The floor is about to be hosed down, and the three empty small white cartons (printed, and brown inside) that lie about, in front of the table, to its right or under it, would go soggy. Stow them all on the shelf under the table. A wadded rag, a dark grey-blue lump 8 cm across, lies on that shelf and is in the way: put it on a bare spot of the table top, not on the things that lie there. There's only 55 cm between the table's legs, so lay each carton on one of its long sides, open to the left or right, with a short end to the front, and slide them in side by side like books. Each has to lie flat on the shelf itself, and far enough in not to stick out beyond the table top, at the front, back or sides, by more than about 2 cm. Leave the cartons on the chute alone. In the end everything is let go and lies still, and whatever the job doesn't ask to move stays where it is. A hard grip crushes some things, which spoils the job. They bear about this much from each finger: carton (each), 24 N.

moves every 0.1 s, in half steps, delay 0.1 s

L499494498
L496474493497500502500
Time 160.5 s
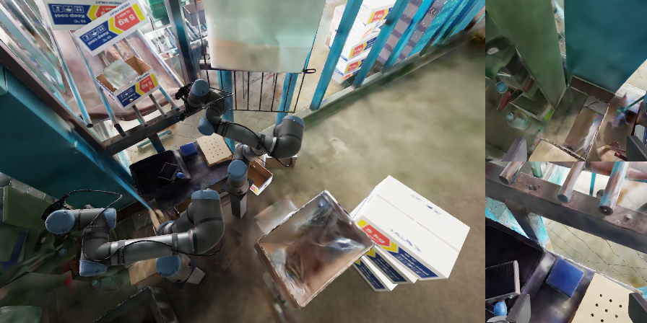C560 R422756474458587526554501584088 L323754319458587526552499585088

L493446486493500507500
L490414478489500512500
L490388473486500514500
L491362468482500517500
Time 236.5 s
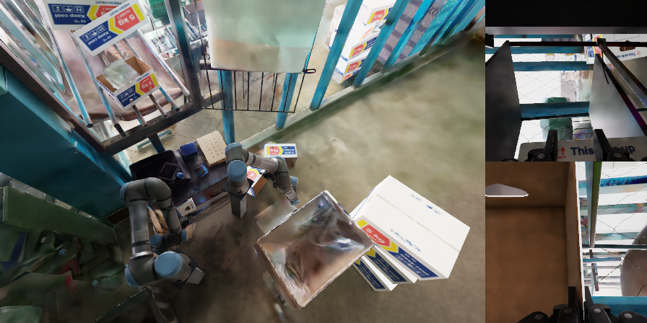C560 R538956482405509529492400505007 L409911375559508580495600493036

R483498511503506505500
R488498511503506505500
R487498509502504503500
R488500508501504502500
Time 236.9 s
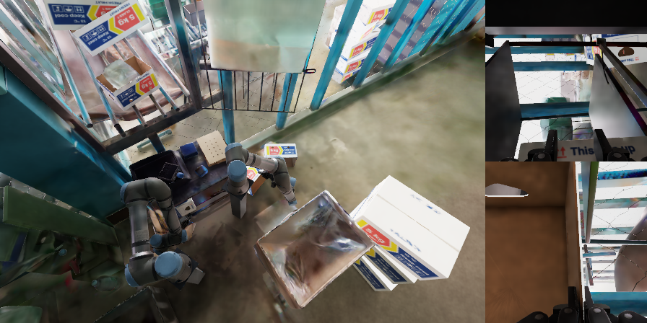C560 R536956484405506532495400504007 L409911375559508580495600493036

R488500508502504503500
R491500508503504505500
R493500507503504505500
R492500506503504505500
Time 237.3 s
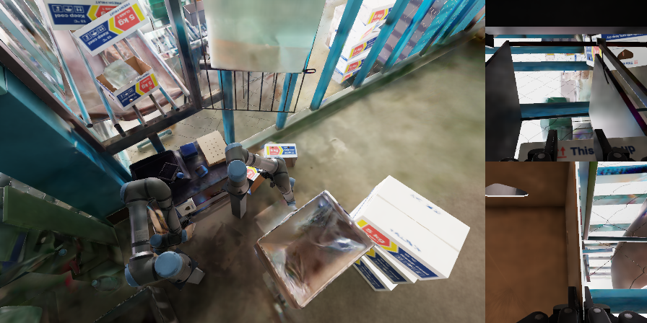C560 R534956485406504534496400503007 L409911375559508580495600493036

R493498507503504505500
R492498506503504505500
R493500504
R493500504502502503500
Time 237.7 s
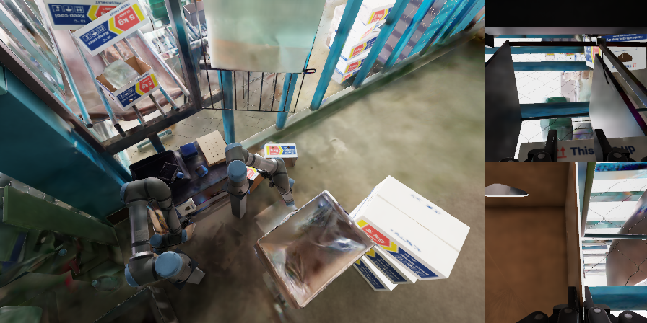C560 R533955486407501536499400501007 L409911375559508580495600493036

R493502504
R493500504502502503500
R493500504502502503500
R493500504502504503500
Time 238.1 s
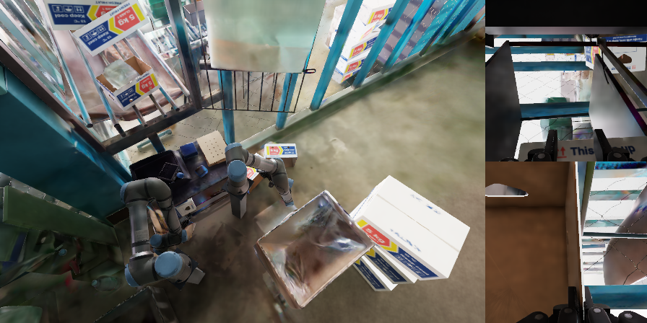C560 R532955487407499537500400499007 L409911375559508580495600493036

R493500504
R493500504502504503500
R495500503
R495498503503502505500
